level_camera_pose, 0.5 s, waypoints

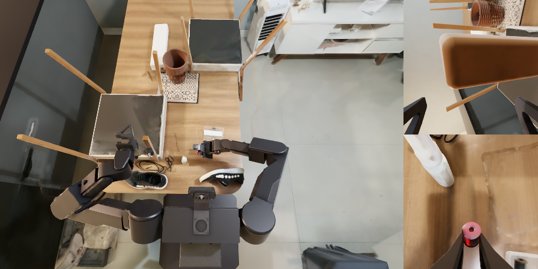R -2 1241 319, -58 82 1, 2 0 100, 16. L -290 843 295, 1 34 94, 0 94 -34, 99. Camera 1293, 1 94 33, 100 -1 0
R499810330442582501502500600016 L427711324501534594500594466099

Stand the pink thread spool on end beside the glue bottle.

R491814324417555501501500600011
